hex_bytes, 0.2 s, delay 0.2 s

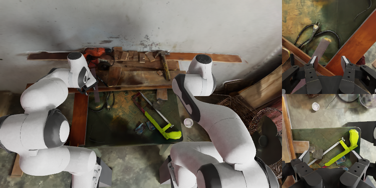R 274 884 517, -1 100 2, 0 2 -100, 85. L -325 979 605, -1 100 -1, -71 -1 -70, 51. Camera 1196, 1 86 51, 100 -2 0

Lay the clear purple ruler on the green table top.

8008008008008008000057667798847EB7F8956666
